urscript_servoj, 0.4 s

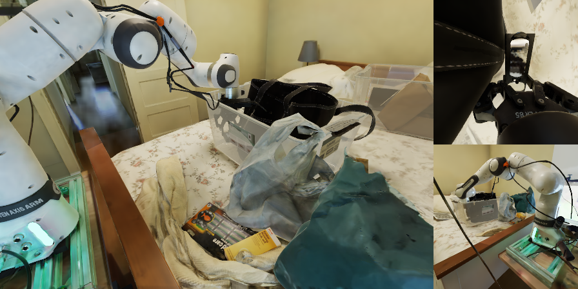R joints 9 62 11 -66 -16 119 -40, 708 194 71, -8 -10 -99, -90 42 3, 57. Camera 203 -547 534, 44 75 -50, 85 -52 -4
servoj([0.1604, 1.0883, 0.2001, -1.1487, -0.2761, 2.0833, -0.7067])
rq_move(90)

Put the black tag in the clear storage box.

servoj([0.1670, 1.1561, 0.1876, -1.0947, -0.2805, 2.1144, -0.6973])
rq_move(205)
